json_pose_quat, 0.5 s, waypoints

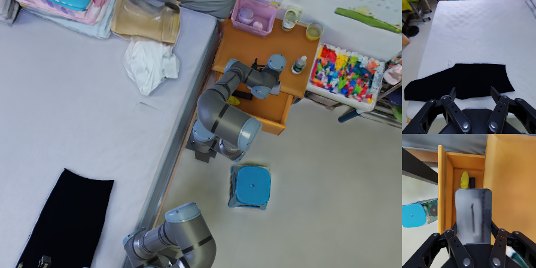R -197 -688 66, 1 -4 -100, 10 -99 4, 79. L 382 410 416, 48 0 -88, -1 -100 0, 88. Camera -100 10 1718, 7 -21 -98, -94 -33 0
{"right": {"position": [-0.197, -0.688, 0.066], "rotation": [0.019, 0.999, 0.051, 0.006], "gripper": 0.079}, "left": {"position": [0.382, 0.410, 0.416], "rotation": [0.002, 0.969, -0.004, 0.248], "gripper": 0.088}}

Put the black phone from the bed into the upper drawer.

{"right": {"position": [-0.270, -0.645, -0.004], "rotation": [0.022, 0.999, 0.045, 0.004], "gripper": 0.038}}
